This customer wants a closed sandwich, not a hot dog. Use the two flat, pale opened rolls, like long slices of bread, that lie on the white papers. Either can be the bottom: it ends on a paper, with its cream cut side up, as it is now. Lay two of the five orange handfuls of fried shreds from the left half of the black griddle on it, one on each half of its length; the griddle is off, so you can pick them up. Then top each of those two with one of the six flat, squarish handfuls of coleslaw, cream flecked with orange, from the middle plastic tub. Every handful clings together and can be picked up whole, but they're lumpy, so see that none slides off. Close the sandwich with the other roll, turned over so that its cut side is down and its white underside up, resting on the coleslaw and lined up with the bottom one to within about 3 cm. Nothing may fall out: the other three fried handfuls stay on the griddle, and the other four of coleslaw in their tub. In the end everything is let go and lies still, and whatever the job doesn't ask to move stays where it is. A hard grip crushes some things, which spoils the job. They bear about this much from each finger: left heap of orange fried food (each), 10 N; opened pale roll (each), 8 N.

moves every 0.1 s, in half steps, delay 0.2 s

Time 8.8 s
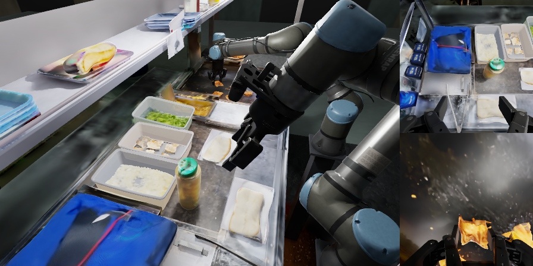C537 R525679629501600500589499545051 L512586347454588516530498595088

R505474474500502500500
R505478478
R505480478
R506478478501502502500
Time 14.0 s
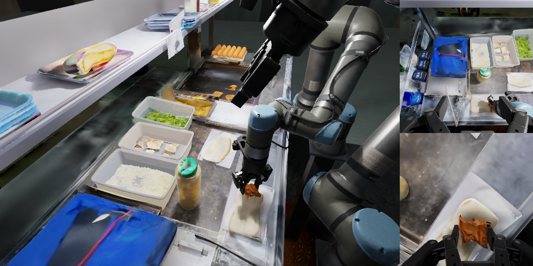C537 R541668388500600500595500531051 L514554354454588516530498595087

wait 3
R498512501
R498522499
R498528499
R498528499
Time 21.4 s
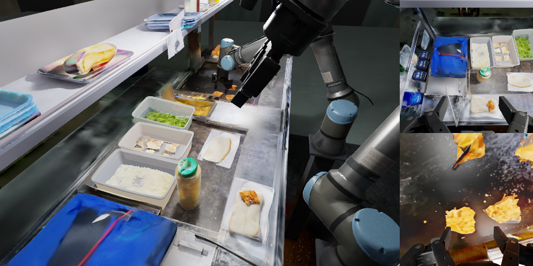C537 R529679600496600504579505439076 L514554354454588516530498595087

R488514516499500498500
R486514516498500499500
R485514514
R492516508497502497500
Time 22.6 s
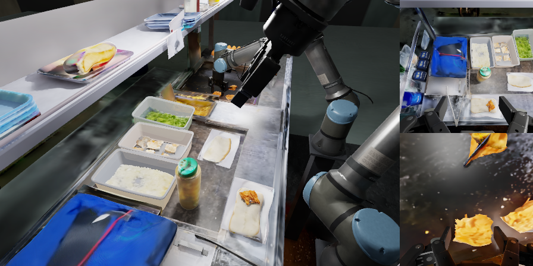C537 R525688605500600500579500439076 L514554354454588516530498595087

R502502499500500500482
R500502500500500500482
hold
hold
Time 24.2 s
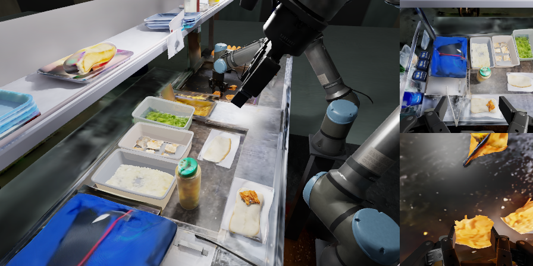C537 R525685604501600499579499439059 L514554354454588516530498595087

R521404422501466502500
R524418409501460502500
R527426398500458500500
R525426398500458500500
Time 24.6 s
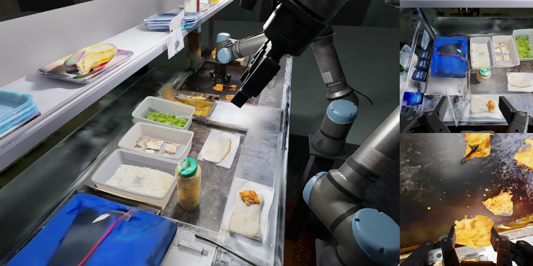C537 R528669593500600500589500454059 L514554354454588516530498595087

R525426400500458500500
R525428400500458500500
R527428400500458500500
R527428398500458500500
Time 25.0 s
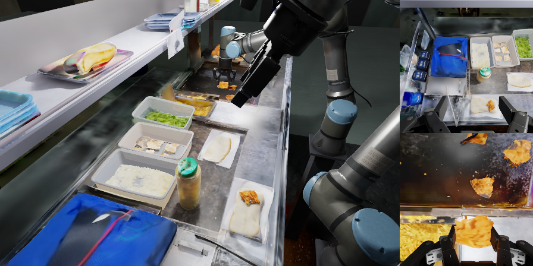C537 R533656575500600500598500479059 L514554354454588516530498595087

R527428400500458500500
R527428400500458500500
R527428400501458502500
R527428398501458502500
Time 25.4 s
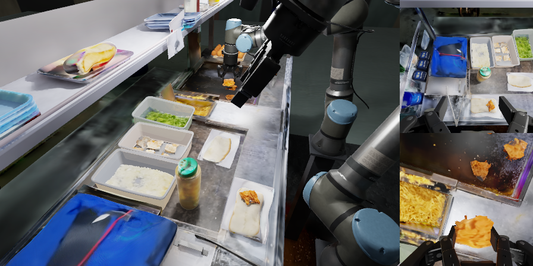C537 R538643556501600500600499506059 L514554354454588516530498595087

R526432404500460500500
R525436408500460500500
R521450430500470500500
R515462446500478500500
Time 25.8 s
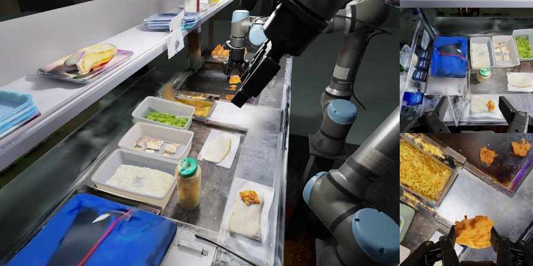C537 R542630539500600500595500532059 L514554354454588516530498595087

R508482475500490500500
R503490489
hold
hold
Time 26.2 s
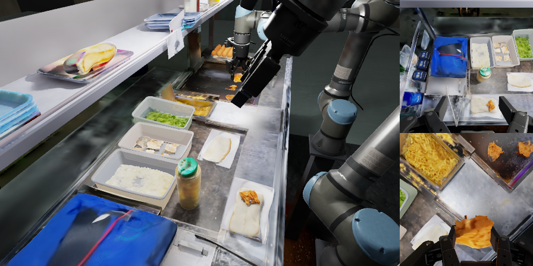C537 R544626532500600500591500541059 L514554354454588516530498595087

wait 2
R494502491500496500500
R470510466500482500500
R439520427500464500500
R409530383500444500500
R392538342500426500500
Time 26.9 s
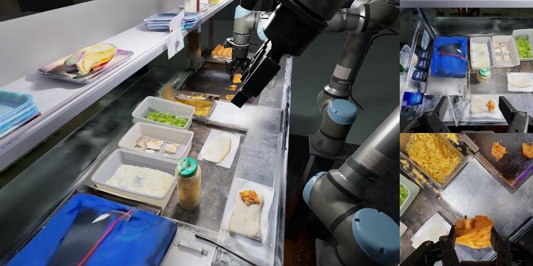C537 R539627526500600500587500550059 L514554354454588516530498595087

R385548301500412500500
R391556260500400500500
R407564225500394500500
R432570197500388500500
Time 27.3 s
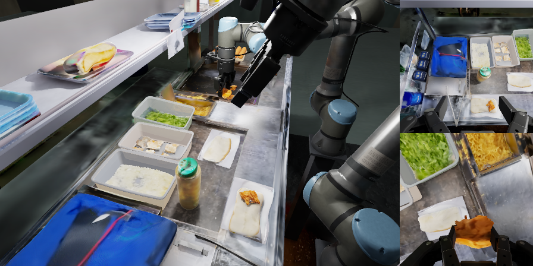C537 R520635492500600500550500587059 L514554354454588516530498595087

R466548302500428500500
R489550294500426500500
R509558262500416500500
R512552288500428500500
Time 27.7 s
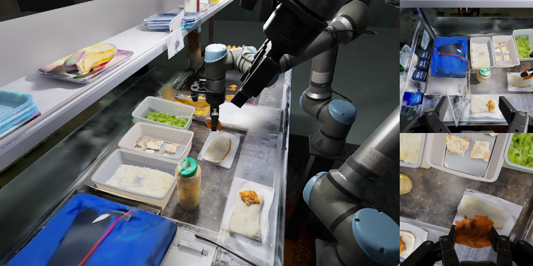C537 R511645451500600500498500600059 L514554354454588516530498595087

R533550303500432500500
R553556285500426500500
R549550311500434500500
R558546338500442500500
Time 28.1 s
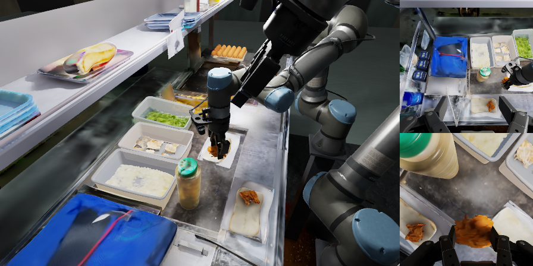C537 R517656406500600500447500585059 L514554354454588516530498595087

R574546340500442500500
R598558307500430500500
R579544361500448500500
R550528416500468500500
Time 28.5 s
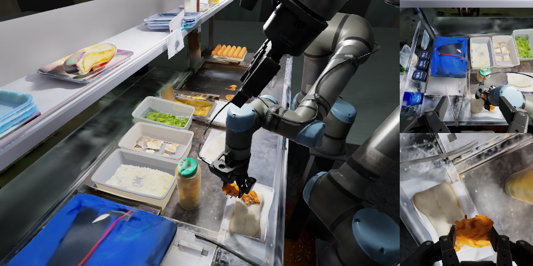C537 R530665375500600500419500559059 L514554354454588516530498595087

R521512463500486500500
R504504491
hold
hold
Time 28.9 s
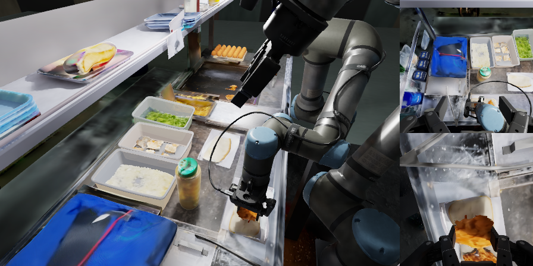C537 R537668365500600500412500547059 L514554354454588516530498595087

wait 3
R500508500
R500518500
R502526499
R502530501
R502526501
R501522502
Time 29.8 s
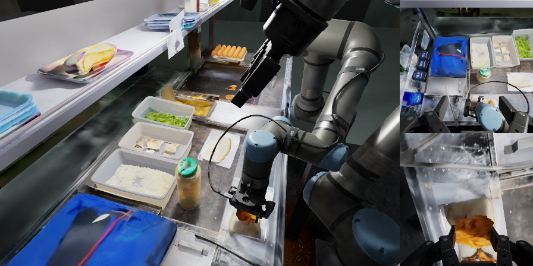C537 R536672365500600500411500546059 L514554354454588516530498595087

R500516500
R501512502
R502506501500498500518
R502504501500498500518
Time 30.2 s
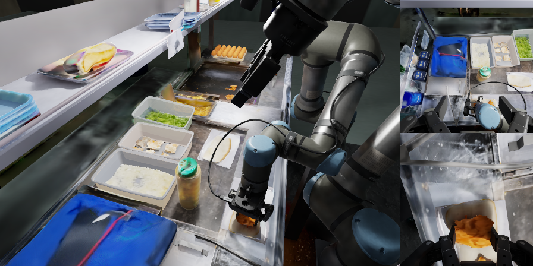C537 R536675364500600500411500546059 L514554354454588516530498595087

R502502501500500500518
R501500502500500500506
R498474507
R495446512502498501500
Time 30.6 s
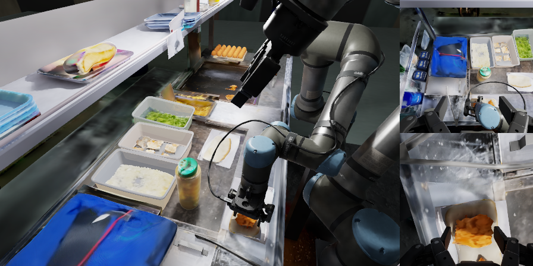C537 R537676365500600500411500546077 L514554354454588516530498595087

R476424542504494507500
R462424568505490511500
R451428587504486514500
R451430589506486513500
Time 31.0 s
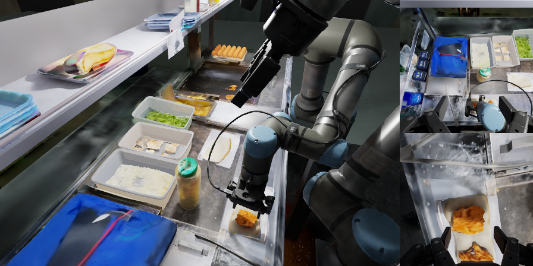C537 R533665371497600502410496543077 L514554354454588516530498595087

R449430590506486513500
R451430589506486513500
R452430591506486513500
R452430591506486513500
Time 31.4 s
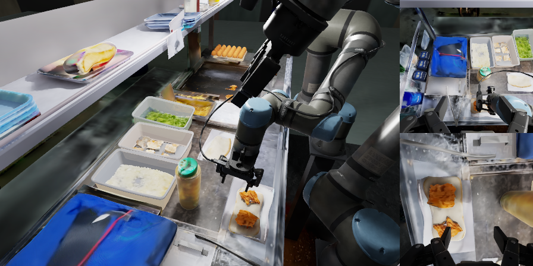C537 R524652387488599505407487534077 L514554354454588516530498595087

R453434587505488511500
R455438582505488511500
R467452563504492509500
R475460546504494507500
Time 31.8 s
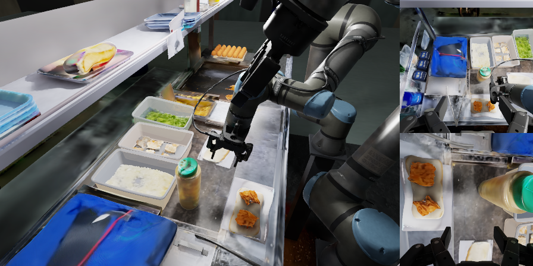C537 R515641403480598507405479525077 L514554354454588516530498595087

R487480522
R494488510
hold
hold
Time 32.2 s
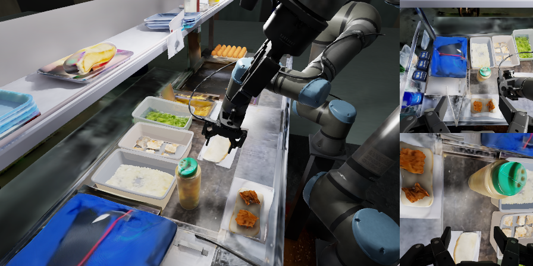C537 R512636409477597508405476522077 L514554354454588516530498595087

hold
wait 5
R474510517
R406534566504500499500
R325570637508502498500
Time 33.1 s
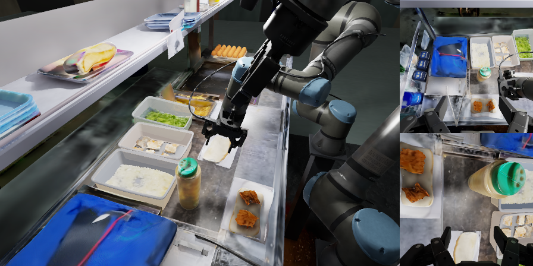C537 R512636409477597508406476522077 L514554354454588516530498595087

R277606712511502495500
R353578655507502496500
R370586675509502496500
R386586681507502496500
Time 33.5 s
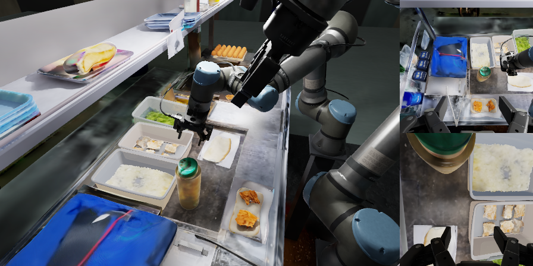C537 R478650440479597513405477522077 L514554354454588516530498595087

R404576660507502496500
R454548591
R485520531
R488516526
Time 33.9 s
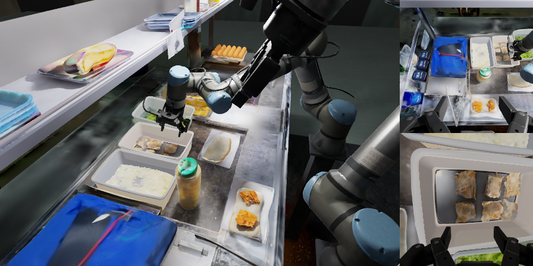C537 R464661463481597517405477522077 L514554354454588516530498595087

R502504499
R501504498
R501504498
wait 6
R500512500499500496494
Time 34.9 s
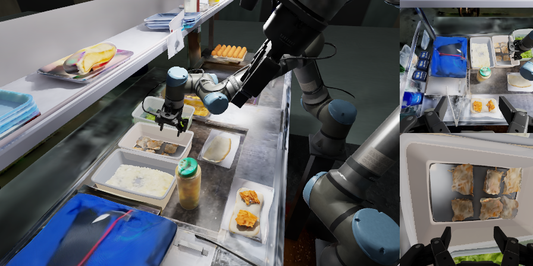C537 R462663466481597517405478522077 L514554354454588516530498595087

R500522500498502492494
R500530500497502490494
R500528500497502490500
R500530500497500490500
R500530500497502490500
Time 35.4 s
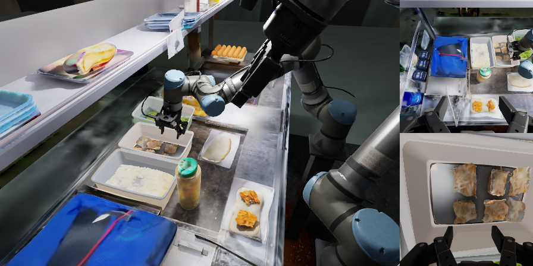C537 R463668466486598516404483523070 L514554354454588516530498595087

R500530500496502491500
R500528500496502491500
R498528501496500491500
R498528501497500490500
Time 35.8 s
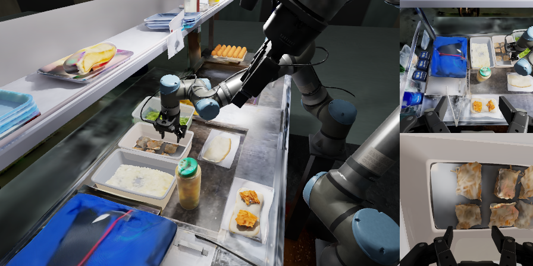C537 R463673465493599513404490525070 L514554354454588516530498595087

R500530500497502490500
R500530500497502490500
R500530500497502490500
R498528501497500490500
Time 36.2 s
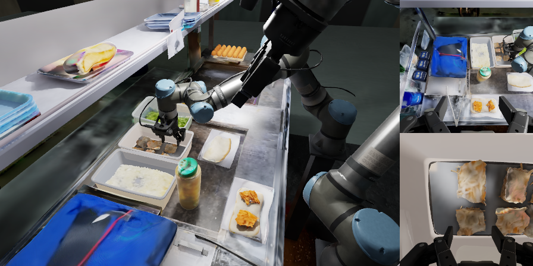C537 R463679465499599512403496525070 L514554354454588516530498595087

R499524502
R499520502
R499512502
R501510502
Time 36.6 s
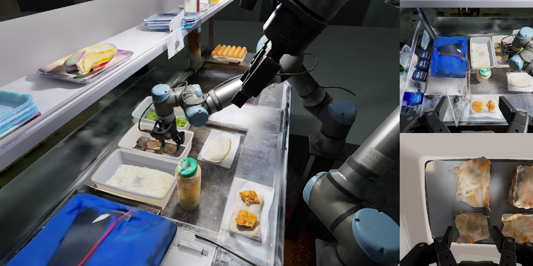C537 R463684465503599510403500525070 L514554354454588516530498595087

R501504502500500500460
R501502502500500500460
R501500502500500500460
R501498502500500500475
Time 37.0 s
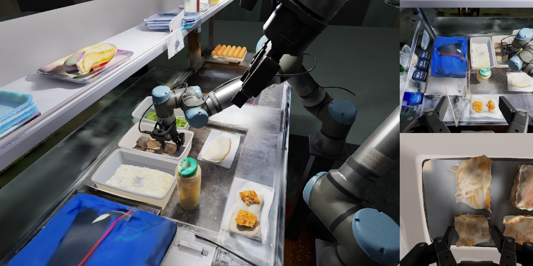C537 R463685465503599510403500525055 L514554354454588516530498595087

R501498502500500500479
R501498502500500500480
R500472500501500502480
R500446500
R502418491498504515490
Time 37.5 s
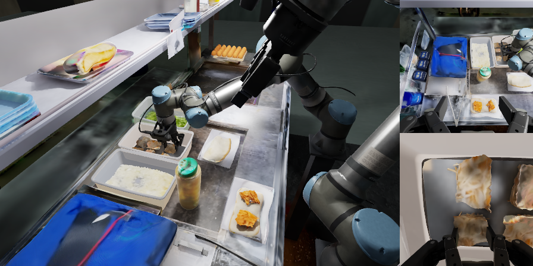C537 R463685465503599510403501525050 L514554354454588516530498595087

R501408481497506528490
R507406473496508538490
R509412473498508538490
R533416467496516532490
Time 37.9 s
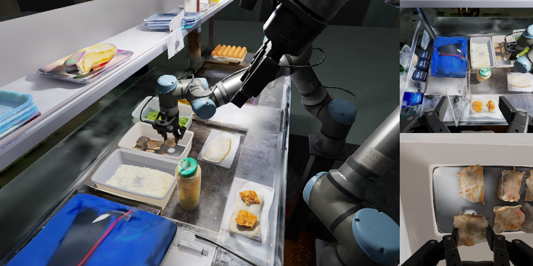C537 R464670463490599509405488528050 L514554354454588516530498595087

R549414460495522526490
R573420456492530519490
R581426456491532513490
R588430456491534506490
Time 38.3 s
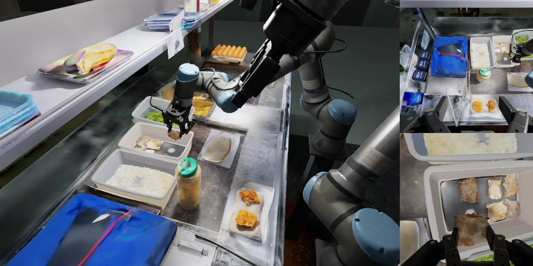C537 R472655456474596509413473541050 L514554354454588516530498595087

R586430457491532506490
R582434458491532506490
R579438461491530506490
R560452470493522504490
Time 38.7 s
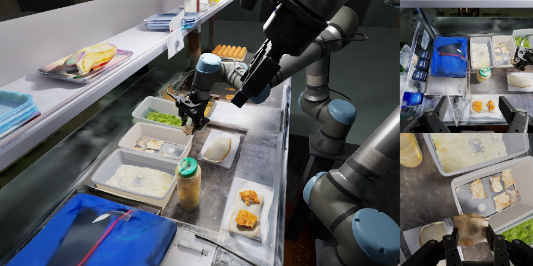C537 R488643449472595509425472560050 L514554354454588516530498595087

R544464478495516503490
R520482489499508502490
R509490496
hold
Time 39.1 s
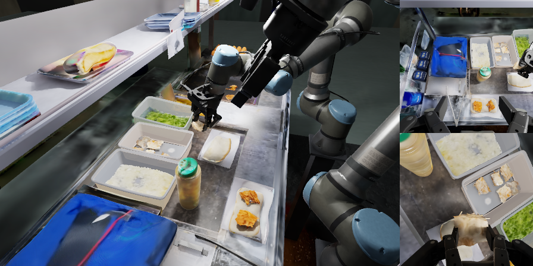C537 R497637444471595509433473569050 L514554354454588516530498595087

hold
hold
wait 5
R501502496
R507506486498504499490
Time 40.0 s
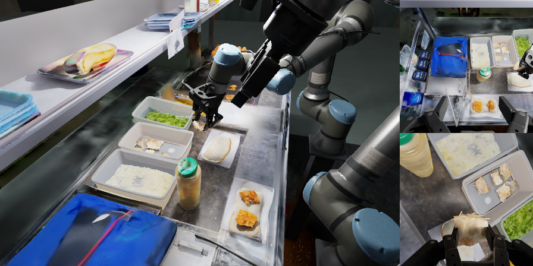C537 R497636444471595510433472569050 L514554354454588516530498595087

R513514470493510496490
R521524453490518494490
R527532439488522493490
R535538429487526491490
R543544420484530488490
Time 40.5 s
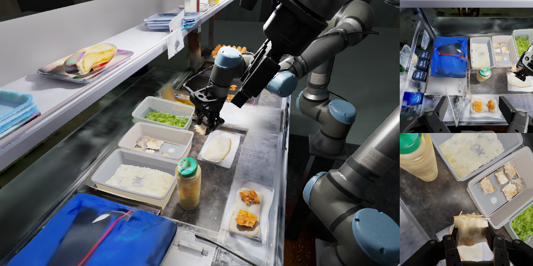C537 R500639437474596507440478577050 L514554354454588516530498595087

R552546414486534485490
R559548410486538485490
R565548408488540485490
R569550409489540482490
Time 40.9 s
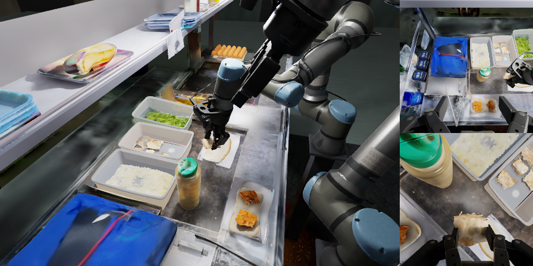C537 R509647421483598503456490589050 L514554354454588516530498595087

R572548411491540482490
R573546417493540481490
R575544422495540481490
R574540429497540482490
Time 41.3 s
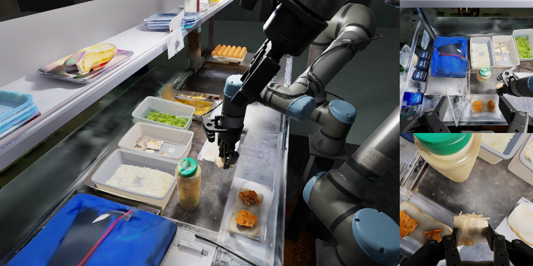C537 R522655405494600499480500598050 L514554354454588516530498595087

R572538435499536482490
R566532443500532485490
R558528454502528485490
R549522464503524489490
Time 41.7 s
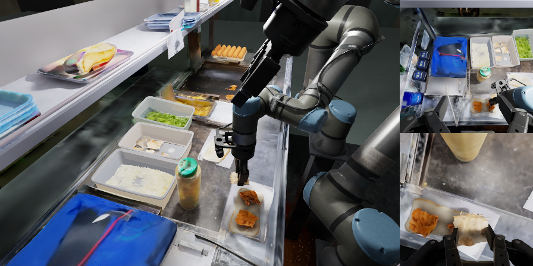C537 R535661393505600498503502600050 L514554354454588516530498595087

R537518474502518491490
R520510482501510496490
R508508492
R501504498
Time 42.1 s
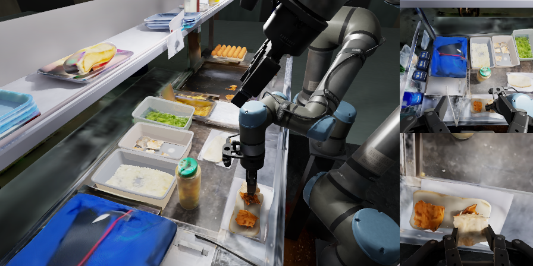C537 R543664387510599498516500599050 L514554354454588516530498595087

hold
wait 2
R499510498
R499520498
R500528500
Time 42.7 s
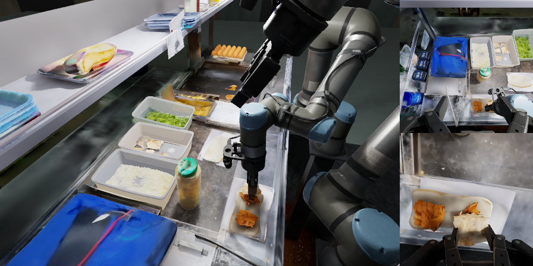C537 R543665387510599499516500599050 L514554354454588516530498595087

R502528501
R502524501
R500522500
R500516500
